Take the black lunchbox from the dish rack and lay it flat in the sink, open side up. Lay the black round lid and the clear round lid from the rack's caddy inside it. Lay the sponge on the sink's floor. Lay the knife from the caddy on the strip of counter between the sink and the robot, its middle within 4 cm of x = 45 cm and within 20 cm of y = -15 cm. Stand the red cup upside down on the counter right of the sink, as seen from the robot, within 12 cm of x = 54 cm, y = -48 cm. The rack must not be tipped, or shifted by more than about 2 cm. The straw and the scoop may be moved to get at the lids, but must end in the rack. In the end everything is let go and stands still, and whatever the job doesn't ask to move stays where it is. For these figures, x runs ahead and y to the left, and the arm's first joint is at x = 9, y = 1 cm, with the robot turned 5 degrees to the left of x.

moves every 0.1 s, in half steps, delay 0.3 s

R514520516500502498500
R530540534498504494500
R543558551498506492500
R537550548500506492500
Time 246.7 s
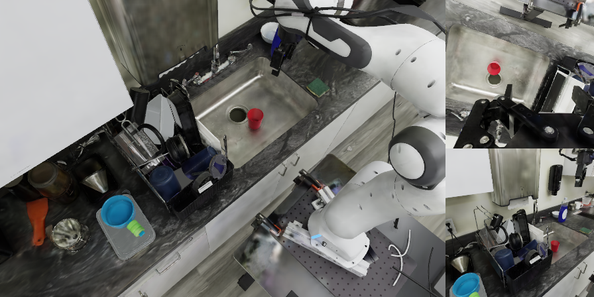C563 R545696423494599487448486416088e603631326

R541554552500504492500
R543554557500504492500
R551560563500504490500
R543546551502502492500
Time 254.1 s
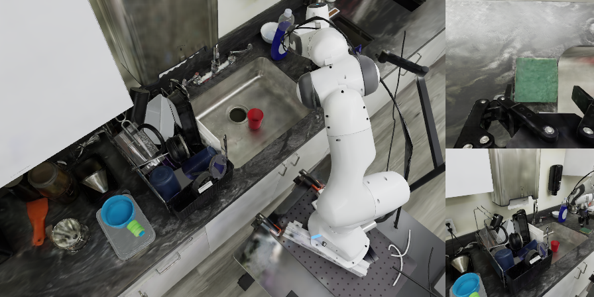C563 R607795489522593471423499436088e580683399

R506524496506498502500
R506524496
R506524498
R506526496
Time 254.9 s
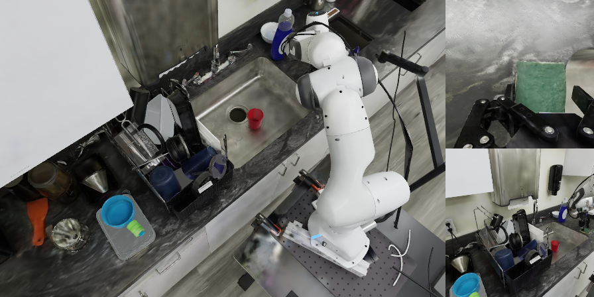C563 R609802487523593472424499436088e580685399

R502508502
R502506502
R502504500
hold
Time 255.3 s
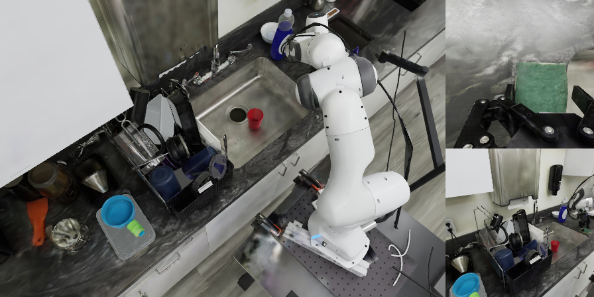C563 R610803487523593472424499435088e580685399

R498498498
R498494496
R496492496
R498492496
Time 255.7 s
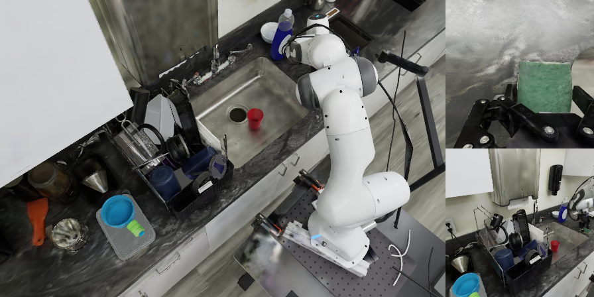C563 R610805487523594474424500435088e580685399

R498494498
hold
hold
hold
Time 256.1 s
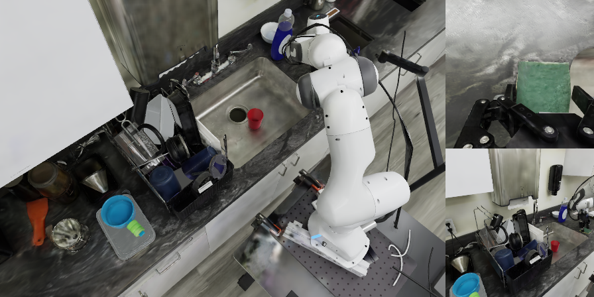C563 R610804487522594474424500435088e580684399

R502502500500500498460
R502502500500500498460
R502502502500500498460
R502500502500500498460
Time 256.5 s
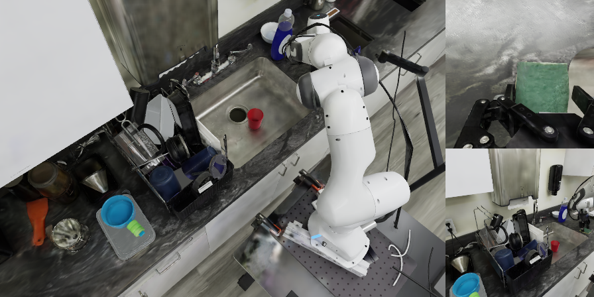C563 R610804487522594474424500435087e580684399

R502500502500500498460
R502500502500500498460
R502500502500500498460
R502500502500500498460
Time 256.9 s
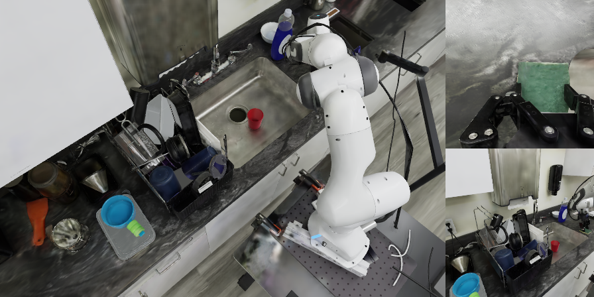C563 R610804487522594474424500435064e580684399

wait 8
R488460490
R472420480500502498490
R448414463500508500490
R429422441496512502490
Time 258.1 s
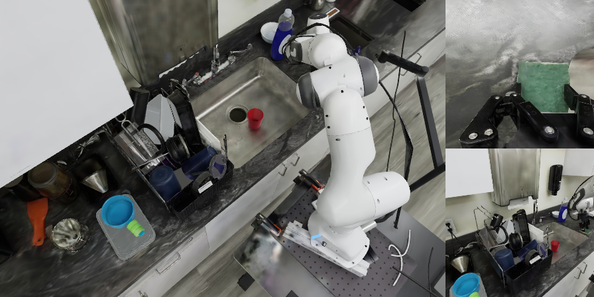C563 R609804487522594474424500435064e580683399

R419440423494516502490
R441464429494514502490
R443478427494514502490
R441484423494516502490
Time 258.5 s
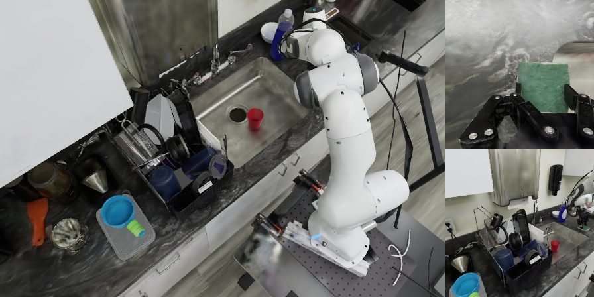C563 R602795486522595476422502437064e577678395

R433486421496518502490
R445486435496514504490
R439488433498514504490
R435492431498516506490
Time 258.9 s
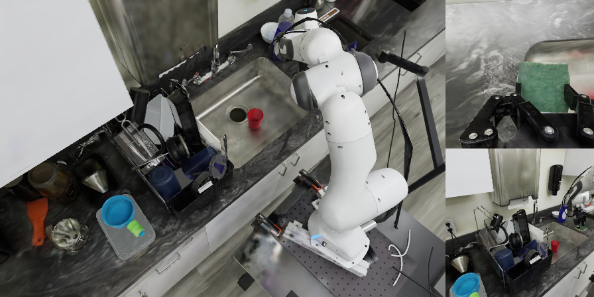C563 R593792479521594473418502442064e573672391

R427498425500518506490
R439498439500516506490
R435502437500516508490
R431504435502516508490
